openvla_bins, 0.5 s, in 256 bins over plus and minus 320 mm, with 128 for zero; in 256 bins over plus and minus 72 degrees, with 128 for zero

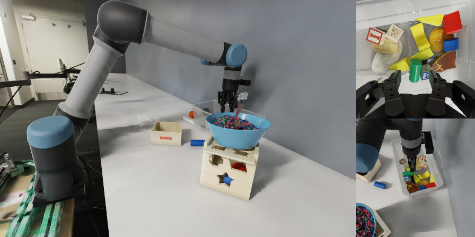R 235 -34 846, -6 95 30, 45 30 -84, 48. Camera 355, 5 -95 -32

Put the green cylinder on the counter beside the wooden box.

127 140 131 134 129 128 145
